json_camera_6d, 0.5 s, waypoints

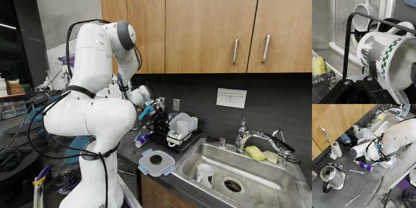R 68 159 847, 61 74 -29, -55 66 52, 45. Camera 638, -1 -97 -24
{"arm": {"position": [0.068, 0.159, 0.847], "rotation": [-0.572, 0.156, -0.806, -0.547, 0.659, 0.516], "gripper": 0.045}}

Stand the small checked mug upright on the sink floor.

{"arm": {"position": [0.077, 0.149, 0.856], "rotation": [-0.580, 0.201, -0.789, -0.482, 0.697, 0.531], "gripper": 0.045}}
